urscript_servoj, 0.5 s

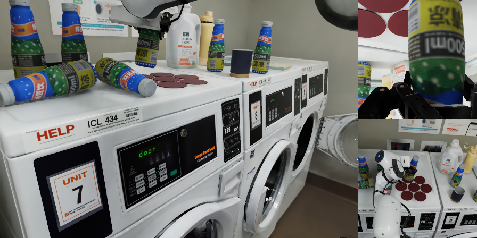R joints 13 32 -20 -62 -34 122 71, 823 -140 140, 45 -62 -64, 86 50 11, 62. Camera 202 432 145, 61 -72 -33, -75 -66 5
servoj([0.2249, 0.5660, -0.3563, -1.0829, -0.5904, 2.1335, 1.2353])
rq_move(68)

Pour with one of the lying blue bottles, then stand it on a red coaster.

servoj([0.2822, 0.7307, -0.4214, -0.9090, -0.7003, 2.0732, 1.2622])
rq_move(189)
